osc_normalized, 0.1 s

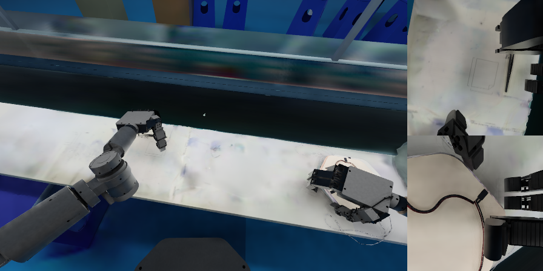R 388 -473 42, 1 7 -100, -89 -45 -4, 50, tips -62 -62 140, -71 -119 138, -48 -139 137, -5 -90 65. L 601 143 76, -31 -26 -91, 81 43 -40, 124, tips -62 49 146, -90 185 128, -72 216 121, -11 105 33. Camera 244 -41 623, 56 -1 -83, -1 -100 1

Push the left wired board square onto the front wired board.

[0.011, -0.025, 0.007, 0.000, 0.000, 0.000, 0.19, -0.006, 0.000, 0.002, 0.000, 0.000, 0.000, 0.000, 0.000, 0.000, 0.000, 0.000, 0.000, 0.000, 0.000, 0.000, 0.000, 0.000, 0.000, -0.93, 0.000, 0.000, 0.000, 0.000, 0.000, 0.000, 0.000, 0.000, 0.000, 0.000, 0.000, 0.000]
